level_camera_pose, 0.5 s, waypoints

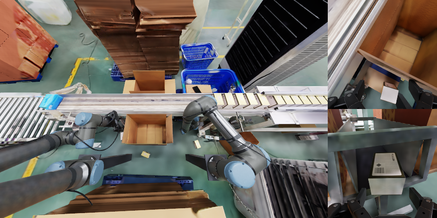R 84 1073 382, -84 47 28, 32 0 95, 88. L -360 764 201, 31 94 16, 46 0 -89, 88. Camera 779, -1 92 40, 100 1 0
R521768345416547528532500595088 L410691300531594516546500411088

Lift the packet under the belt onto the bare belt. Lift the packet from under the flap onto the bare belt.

R521769345417548528531500595088 L398696296524597511565493425088
